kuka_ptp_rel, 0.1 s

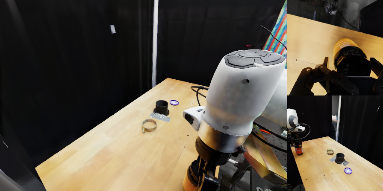R joints 13 21 35 -129 -22 145 47, 350 411 96, -1 0 -100, -29 96 1, 84. Camera 359 656 478, 56 -66 -50, -77 -64 -1

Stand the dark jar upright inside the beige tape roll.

PTP_REL {A1 0.11, A2 0.15, A3 -0.12, A4 -0.02, A5 -0.16, A6 0.15, A7 0.12}
GRIP(83.4)
